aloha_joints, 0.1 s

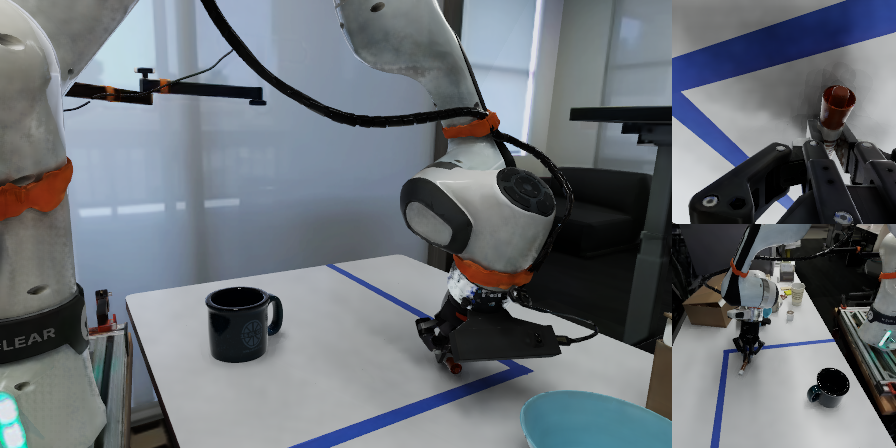R joints 9 37 -8 -121 75 144 -140, 553 78 15, 14 50 -85, -97 26 0, 17. Camera 117 -469 370, 39 90 -21, 92 -39 3
[0.159, 0.644, -0.140, -2.113, 1.303, 2.521, -2.444, 0.19]

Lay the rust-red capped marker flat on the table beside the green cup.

[0.163, 0.635, -0.145, -2.121, 1.301, 2.520, -2.440, 0.00]
